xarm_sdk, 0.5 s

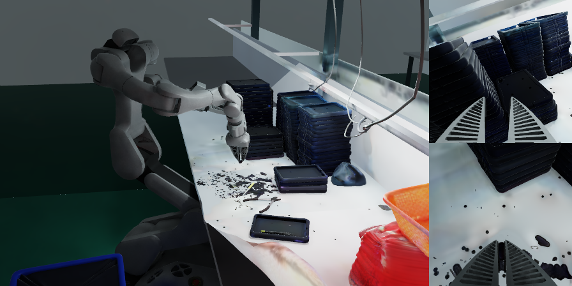R 468 150 77, -3 47 -88, 100 9 1, 9. L 309 407 223, 82 44 -36, 34 -89 -31, 41. Camera 1001 -1668 841, -32 88 -34, 94 34 0
right.set_servo_cartesian([468.0, 149.9, 76.5, 179.1, -27.9, 95.4])
right.set_gripper_position(67)
left.set_servo_cartesian([308.9, 407.4, 222.9, -139.7, -61.8, -15.8])
left.set_gripper_position(289)

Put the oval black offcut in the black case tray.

right.set_servo_cartesian([502.3, 76.2, 72.6, 178.3, -28.6, 81.8])
right.set_gripper_position(56)
left.set_servo_cartesian([308.8, 407.6, 222.8, -139.7, -61.8, -15.8])
left.set_gripper_position(297)
